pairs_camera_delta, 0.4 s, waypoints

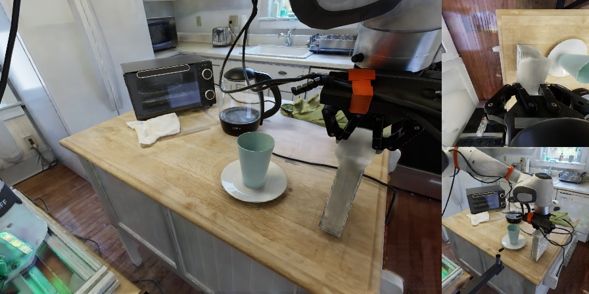R 249 11 398, 15 74 65, -82 -28 50, 38. Camera 398, -4 -84 -55

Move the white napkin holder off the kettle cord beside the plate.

position x=-7 y=-4 z=+0 rotation rx=+1.0 ry=+0.3 rz=-0.1 grip=-38
